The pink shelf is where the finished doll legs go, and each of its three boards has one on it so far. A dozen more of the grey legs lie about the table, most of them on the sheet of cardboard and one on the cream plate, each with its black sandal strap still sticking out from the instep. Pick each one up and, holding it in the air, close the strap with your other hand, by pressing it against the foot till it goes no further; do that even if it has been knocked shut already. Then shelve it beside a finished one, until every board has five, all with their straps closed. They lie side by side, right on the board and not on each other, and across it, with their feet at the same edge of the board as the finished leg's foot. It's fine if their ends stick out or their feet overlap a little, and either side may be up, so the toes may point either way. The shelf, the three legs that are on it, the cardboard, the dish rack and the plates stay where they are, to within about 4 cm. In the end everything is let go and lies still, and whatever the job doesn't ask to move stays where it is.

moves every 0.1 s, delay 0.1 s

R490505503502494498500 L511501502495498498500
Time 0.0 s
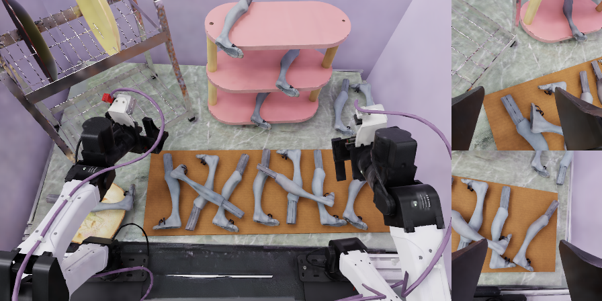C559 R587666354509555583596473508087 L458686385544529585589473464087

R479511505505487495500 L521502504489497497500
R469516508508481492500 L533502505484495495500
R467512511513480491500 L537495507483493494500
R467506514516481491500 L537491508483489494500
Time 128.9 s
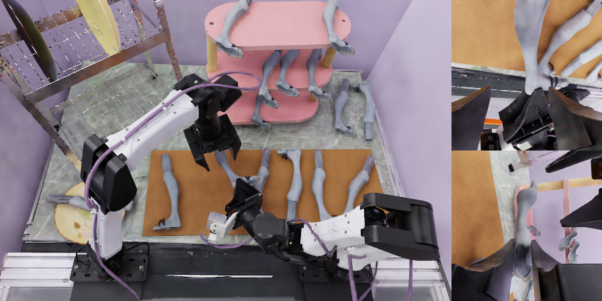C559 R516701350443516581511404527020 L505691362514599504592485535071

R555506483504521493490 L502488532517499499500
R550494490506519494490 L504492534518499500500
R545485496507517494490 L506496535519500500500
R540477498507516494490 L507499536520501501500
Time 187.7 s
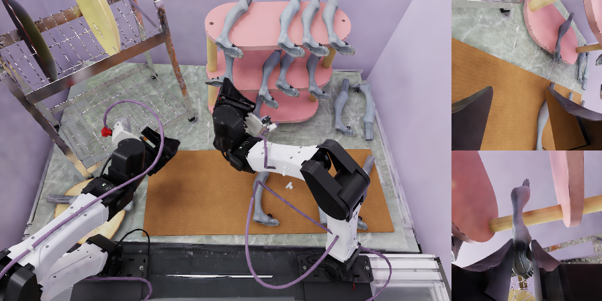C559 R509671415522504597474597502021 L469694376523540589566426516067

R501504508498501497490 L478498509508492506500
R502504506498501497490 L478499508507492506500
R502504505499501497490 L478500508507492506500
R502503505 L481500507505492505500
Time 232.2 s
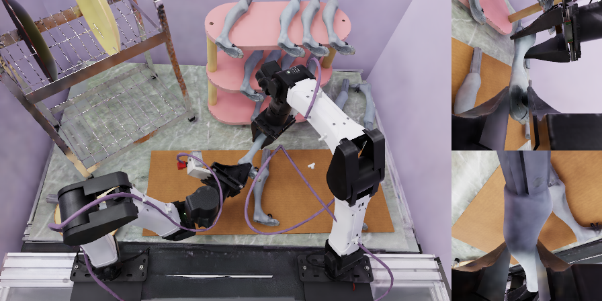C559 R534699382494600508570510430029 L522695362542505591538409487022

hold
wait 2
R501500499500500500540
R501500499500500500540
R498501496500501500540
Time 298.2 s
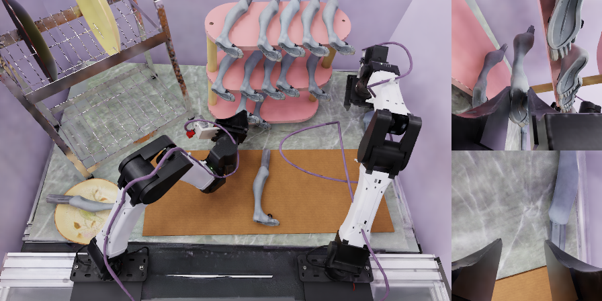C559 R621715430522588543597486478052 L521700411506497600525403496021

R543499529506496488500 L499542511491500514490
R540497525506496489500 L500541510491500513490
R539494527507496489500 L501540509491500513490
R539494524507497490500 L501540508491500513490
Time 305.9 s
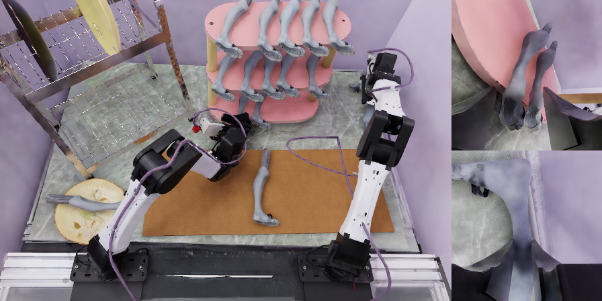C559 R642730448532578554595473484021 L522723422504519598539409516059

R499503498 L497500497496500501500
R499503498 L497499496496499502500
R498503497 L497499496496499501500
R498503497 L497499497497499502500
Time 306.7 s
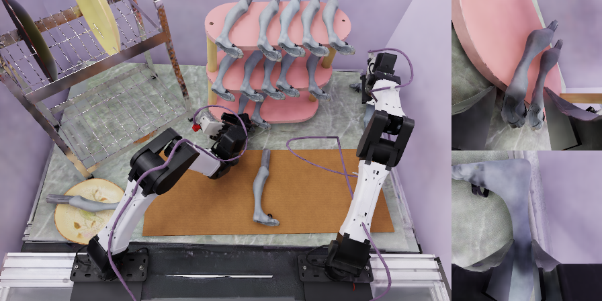C559 R642730448532578554595472484021 L522723422504523597540411520059

R498503497
R498503497
R498503497 L498501499
R498503497
R498503497
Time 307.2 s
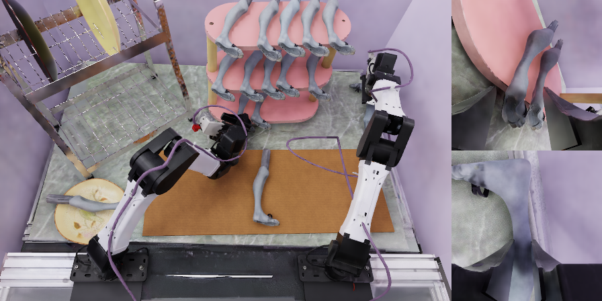C559 R642730448532578554595472484021 L521724421504524597541411520059

R498503497 L499497501
R498503497 L500497501
R499503497 L500497501
R499503496 L500497501
R499503497 L500498501
R499503497
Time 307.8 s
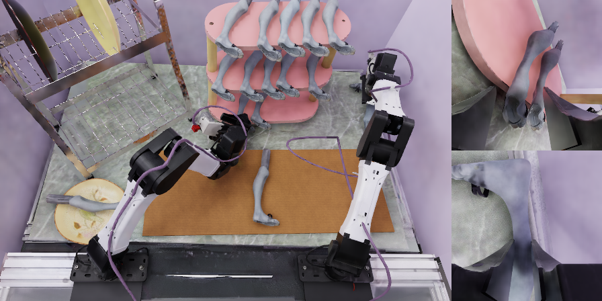C559 R642730448532578554595472484021 L521724421503523597540411520059

R499503497
R499503497
R499503497
R499503497
R500495497499500501490 L500499494
R500487498501500500490 L499498488500499499500
R502477499503500499490 L499497478
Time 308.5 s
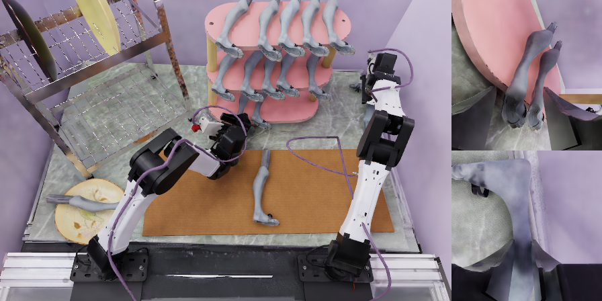C559 R642730448532577554595472484020 L521723421503523597540411520059

R503467499504500499490 L502496470500500498500
R505454501507500498490 L507492461500505498500
R507441504510500497490 L509488457499509498500
R509436507512500496490 L508488463499510498500
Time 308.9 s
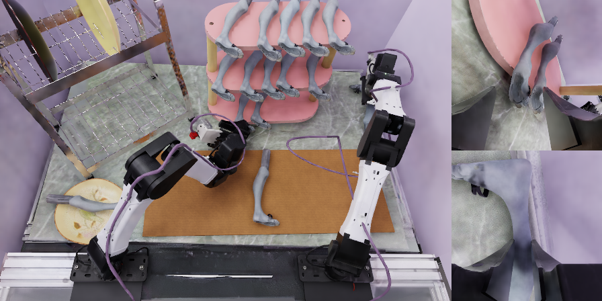C559 R641730446532579552595473484020 L520722412504524597541411520059

R504428506514498496490 L505479468499516497500
R500423504515496495490 L504473471498522497500
R490425496513493496490 L501481476498523498500
R483427492512490497490 L503487483499521499500
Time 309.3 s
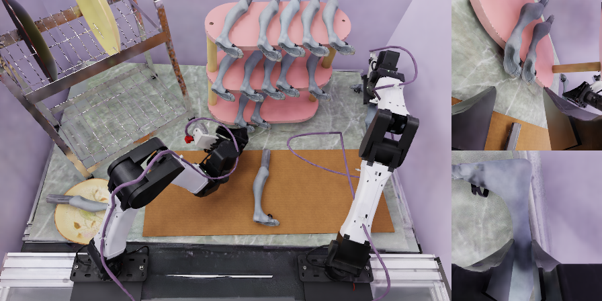C559 R640724442531580551595473485020 L519715401518524595541410515059

R476431490511487497490 L502501489498518500500
R483440500511489497490 L503512491497514502500
R481447498511488497490 L503514491497513502500
R477453495510486498490 L504509492499512501500
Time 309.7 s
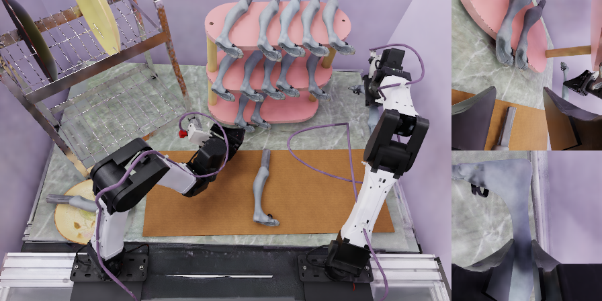C559 R635715434526581552596474492020 L518712398530525592541409512059

R472457484507485499490 L502508493499512501500
R479452495510487498490 L502506495500510501500
R480450496512487497490 L502504494500511500500
R478455491511486498490 L503503493501512499500
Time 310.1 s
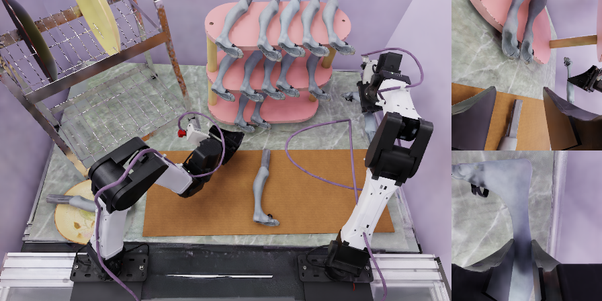C559 R627713425519584550597476502020 L517715397537527589542410510059

R475462482509484499490 L503504491500513499500
R481461493511486498490 L504503493501511499500
R481461493511484499490 L504500492501513499500
R480464490511483499490 L504498490501515499500
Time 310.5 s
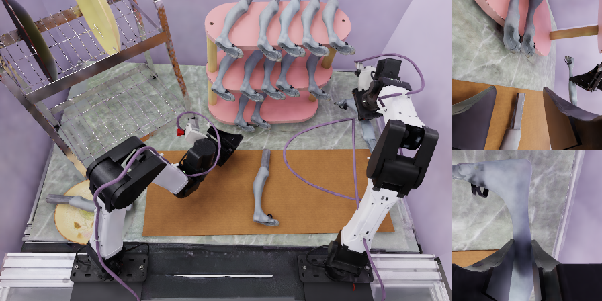C559 R620711415512586550597479513020 L517716395544527585541409508059

R476468482510480499490 L503497488501517499500
R472467480510477499490 L502493486502521498505
R469465482512474499490 L503489483503524497505
R474467492512477500490 L504490484502522497500
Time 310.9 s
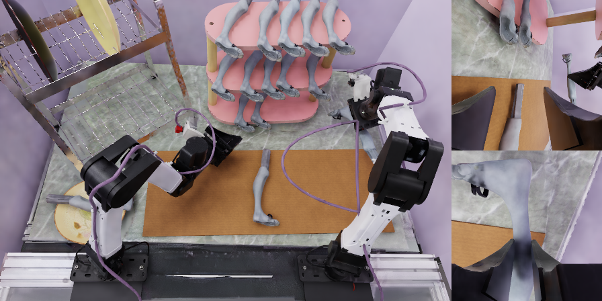C559 R614709405503587549594481528020 L516715393555526579540408503062

R469471495512476500490 L504488482503522497500
R464473498511476500490 L505488479503523497500
R463476498511477500490 L504490479503522497500
R459474498511477500490 L503490480503521497500
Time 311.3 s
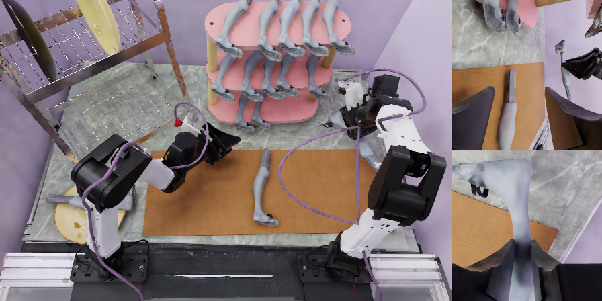C559 R605707398492587549587482545020 L515711390568523570536407496064

R458474498511478501490 L502490480503521497500
R457475498511478501490 L502490480503521498500
R454476496510477502490 L501489480503521497500
R453477496510477502490 L500490479503521497500
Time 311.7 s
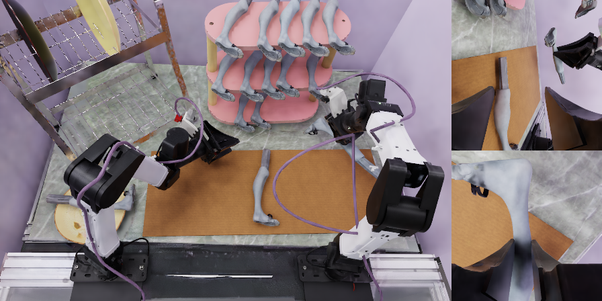C559 R593706393482586548577482561020 L514707387578519559532406489064

R454478496510478502490 L500492479502521498500
R453479495510478503490 L500491478502521498500
R452479494510478503490 L500490478503521498500
R455479496510479503490 L501491479502520498500
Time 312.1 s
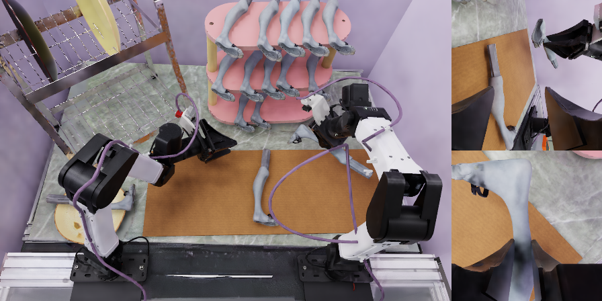C559 R580706388473586543564483575020 L513703383587515547526405483064

R454478495511479504490 L501491480502520498500
R453479494511478505490 L501491481501520498500
R456479494510479505490 L501489484502519498500
R454479494510479505490 L502487485502519497500
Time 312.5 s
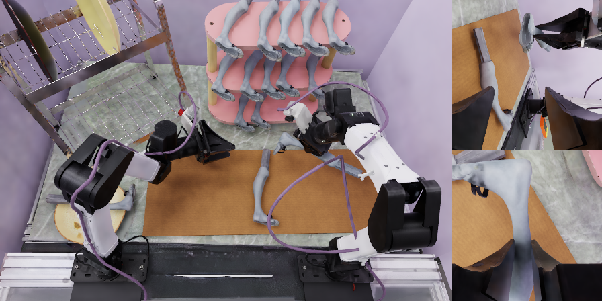C559 R567705383464585538549482585020 L512701378593513534521404479064

R455479494510479506490 L502488486503518497500
R457480493510480506490 L503490486502516498500
R467480497509485506490 L502494490501513499500
R471480500509487506490 L504496493501510499500
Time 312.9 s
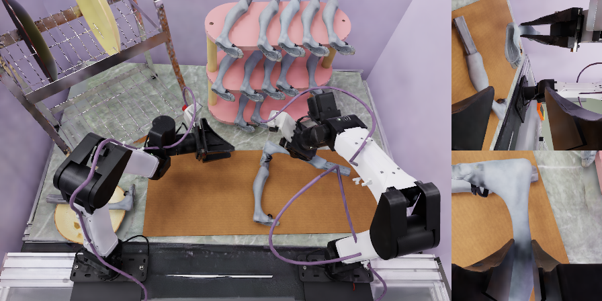C559 R556705378457584532533482593020 L513697375597509522515404475064

R474480501509488506490 L505498496501509500500
R474480500509488506490 L506499497501507500500
R474480500509488506490 L507500498500507500500
R477480502509490506490 L507502497499506500500
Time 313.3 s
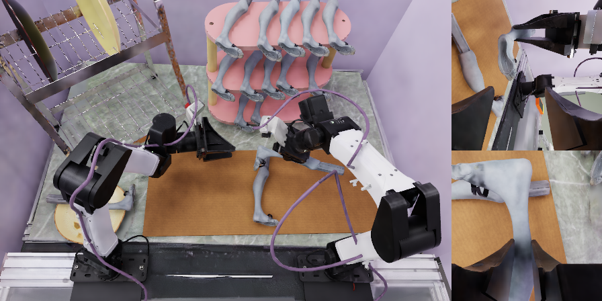C559 R551705375454584529525481595020 L513695374598507518512405473064

R479480503508491506490 L506504498499506501500
R481481503508492507490 L507505498499506501500
R481481504508492507490 L507505497499506501500
R480480504508492507490 L508506497498506501500
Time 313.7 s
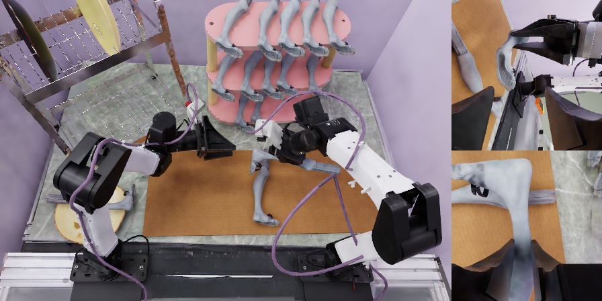C559 R548705374453584527520481596020 L514694375598507518511405472064

R481480505508492507490 L508508496498506501500
R483479506508493507490 L507508496498506501500
R486480508508495507490 L506509497498505501500
R487480508508496507490 L505509497498505501500
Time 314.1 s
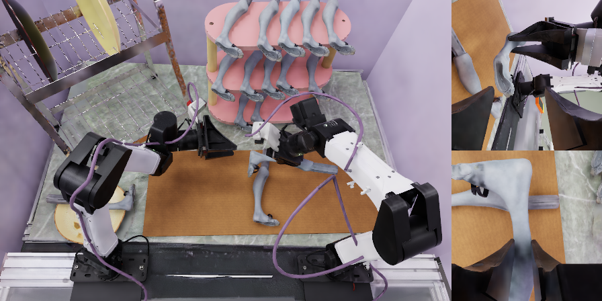C559 R546705373452584525517481597020 L514694374598506517511405471064

R488480508508496507490 L505509498497505501500
R488480508508496507490 L505509497497505501500
R489481509508496506490 L505509498498504501500
R491484509507497505490 L503507497498503501500
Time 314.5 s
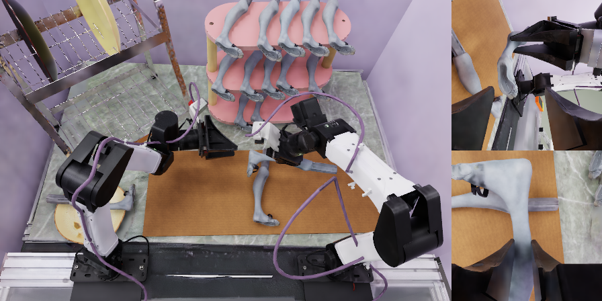C559 R545703372449582526516480597020 L515695374599506515510405471064

R493489509505498503490 L501504498
R496492507504499502490
R497493506
R498494505
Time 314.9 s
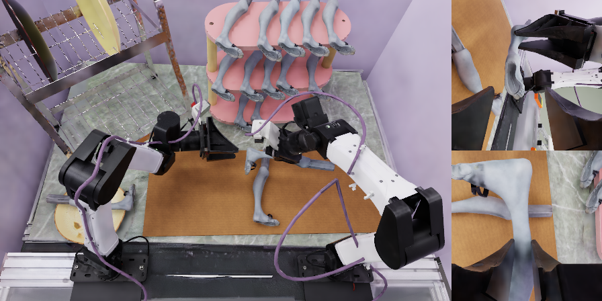C559 R543701374446580527514476596020 L516696373599507512510404472064

R499495504
R500496503
hold
hold
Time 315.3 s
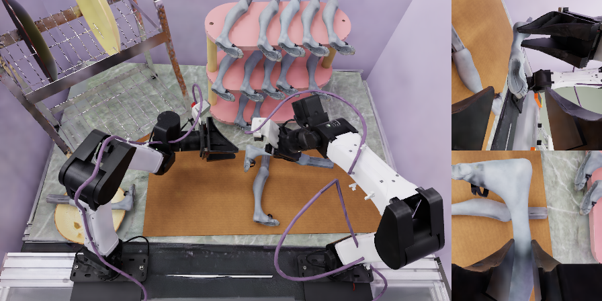C559 R543700375445579529514475596020 L516696373599507512510404473064

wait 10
L508501504
L515503507501500498500
L515503507
L517503504
L515499501
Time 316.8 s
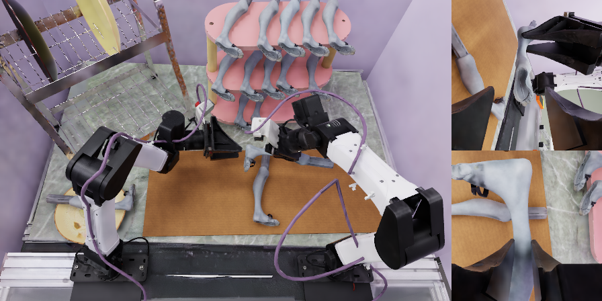C559 R543700375445578529514474596020 L519698375599508512511404473064

L514494503501499497500
L514494502
L512495502
L512495502
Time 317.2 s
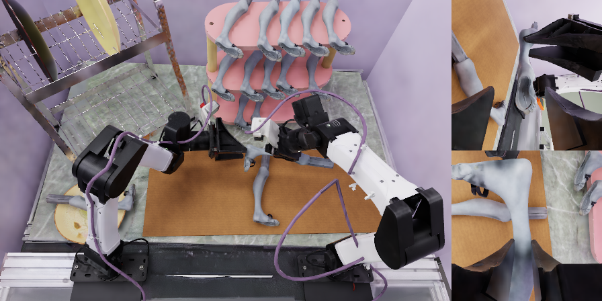C559 R543700375445579529514475596020 L522699375599507512510404472064

L510494502
L510494501
L511495501500501498500
L509495500
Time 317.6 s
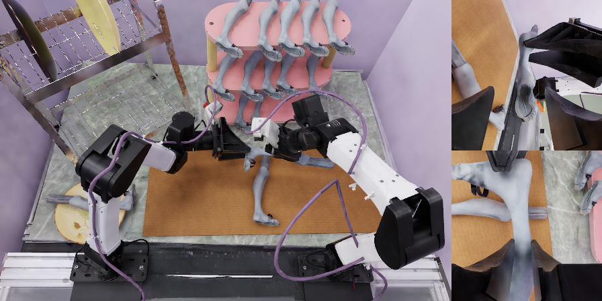C559 R543700375445579529514475596020 L525699376599507512510404472064

L507496500
L503497499
L503497499
L503497499
L503497499499500498460
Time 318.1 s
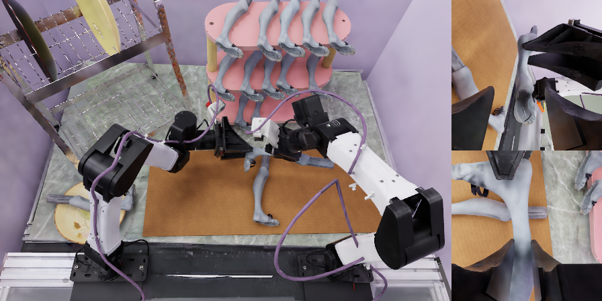C559 R543700375445579529514475596020 L526699376599507511510405472064

L502496499500500498460
L502496499501500498460
L500499500500500499474
L499500500500500500477
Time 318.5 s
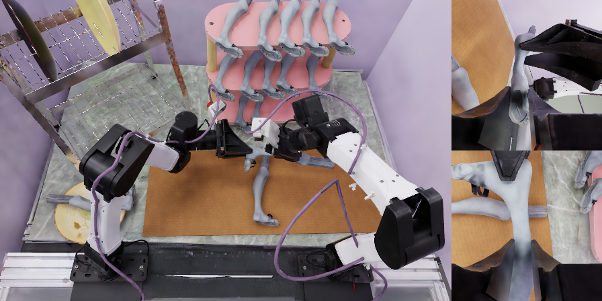C559 R543700375446579529514475596020 L527698376599506511508404472022

L499500500500500500480
L499499500500500500480
L499500500500500500480
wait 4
R499500500499500500540
R499500500499500500540
R495502501498503502540
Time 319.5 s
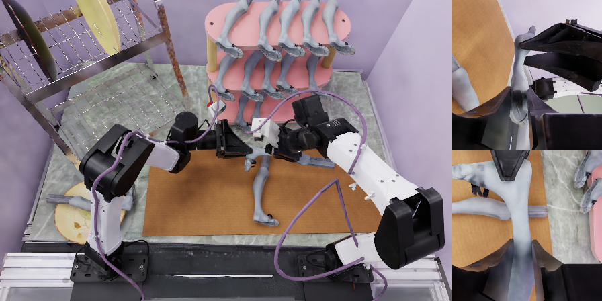C559 R543699375446579529514474596040 L527698376599505511508404472020

R492506500495505503515
R487511500493508503511
R483513501491508503506
R484513501492508503500
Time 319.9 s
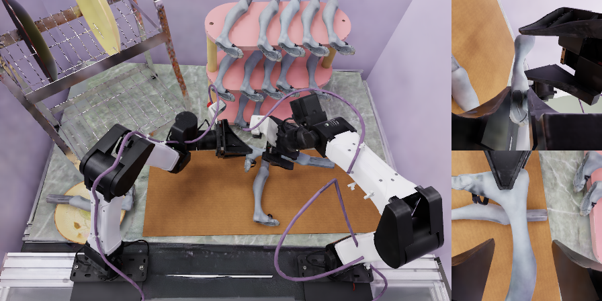C559 R541700375445578529517477596070 L527698376599505511508404472020

R488511503493508502500
R491508503495507502500
R491507503496506502500
R492508503496506501500
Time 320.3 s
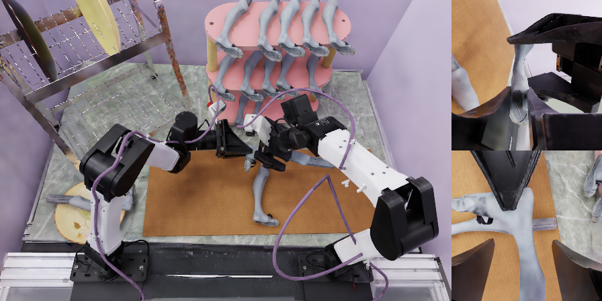C559 R537702375444579526522484596071 L527698376599505511508404472020

R494506503497505501500
R494507503497504500500
R495507503498503499500
R496506502
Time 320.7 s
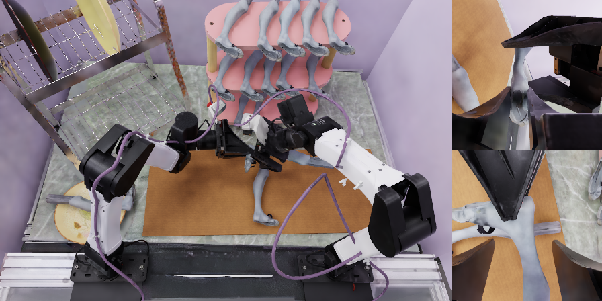C559 R535703375444579525525487596071 L527698376599505511508404472020

R498506502
R500505503
R501504503
R501505503
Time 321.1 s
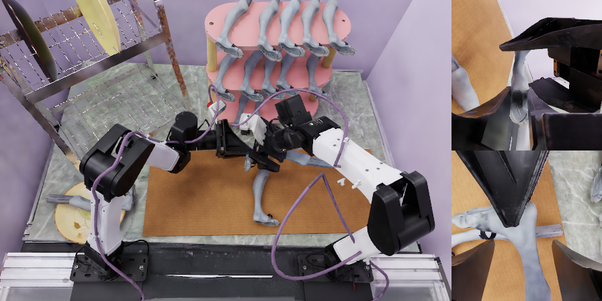C559 R533704374443579525525488596071 L527698376599505511508404472020

R501505503
R501505503
R502504502
R502502501
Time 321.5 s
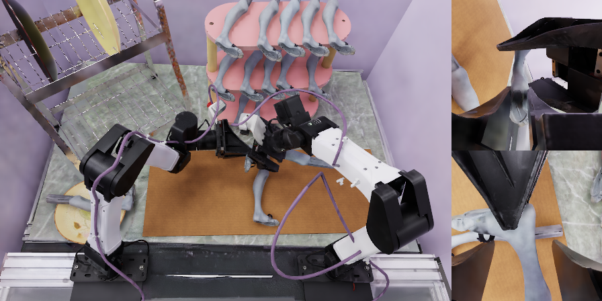C559 R533705375444579525526488596071 L527698376599505511508404472020

hold
hold
hold
hold
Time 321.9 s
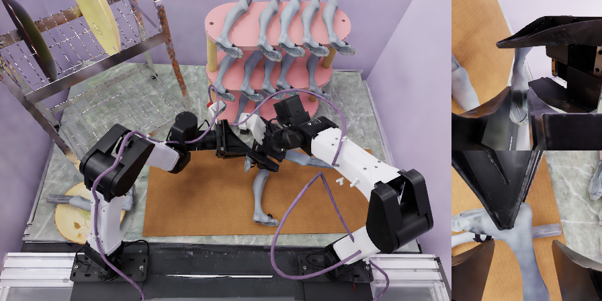C559 R534705375445579526527488595071 L527698376599505511508404473020

hold
R498502500
R495503502
R493504503
R492503504
R491501506
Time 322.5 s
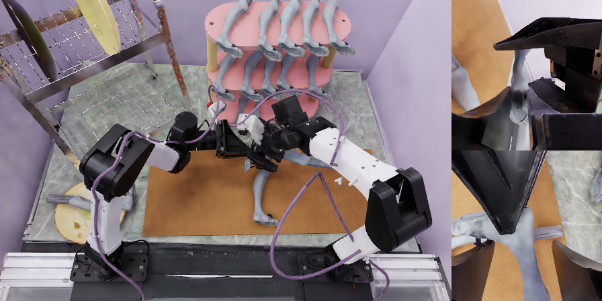C559 R533706375445580525527488596071 L527698376599506511508404473020

R491498507
R492496507 L501498500
R492495506 L502498499
R493495505 L503498498
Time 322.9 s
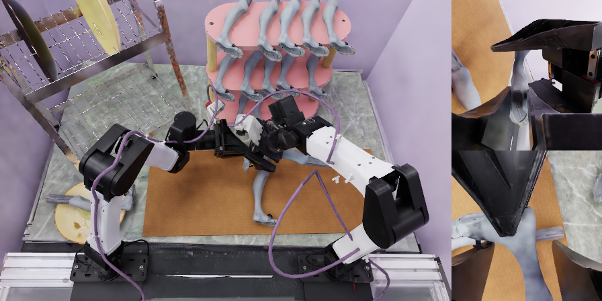C559 R532707376447581524527489596071 L526699376599506512509404473020

R493495505 L503498498
R493495505501499503500 L503498498
R494495505502499503500 L503498498
R493495505502499503500 L503498498
